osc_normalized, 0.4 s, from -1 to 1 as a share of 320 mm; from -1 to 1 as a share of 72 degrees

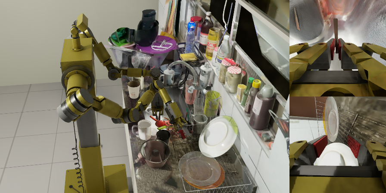R 580 -318 270, 34 -75 -58, -21 54 -82, 51. L 496 77 66, -4 -72 -69, -100 8 -2, 8. Camera 160 -1614 1462, 11 82 -56, 99 -14 0

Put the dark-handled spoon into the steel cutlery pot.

[0.000, 0.000, 0.000, 0.000, 0.000, 0.000, -0.28, 0.060, 0.093, 0.491, 0.032, -0.081, -0.116, 0.93]
